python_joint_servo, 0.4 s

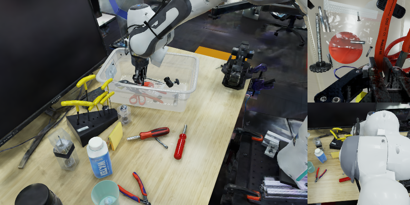R joints -21 37 6 -101 -2 139 -21, 640 -179 49, 1 1 -100, -7 100 1, 17. Camera 294 579 690, 26 -70 -67, -94 -35 0
arm.servo_j([-0.365, 0.651, 0.099, -1.758, -0.030, 2.420, -0.365])
arm.gripper.move(0.017)

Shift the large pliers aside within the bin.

arm.servo_j([-0.366, 0.617, 0.128, -1.824, -0.082, 2.443, -0.512])
arm.gripper.move(0.000)
